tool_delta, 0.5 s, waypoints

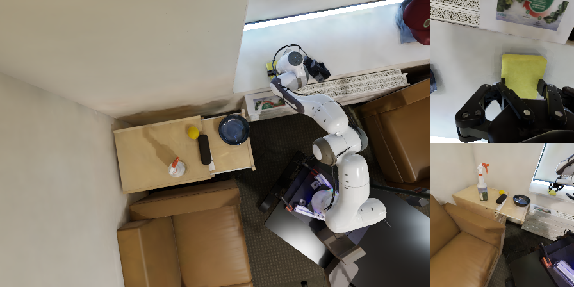R 334 1514 509, -5 99 14, -95 0 -30, 60. Camera 1579, -2 100 6, 100 2 0

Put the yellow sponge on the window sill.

R498494500501500500460
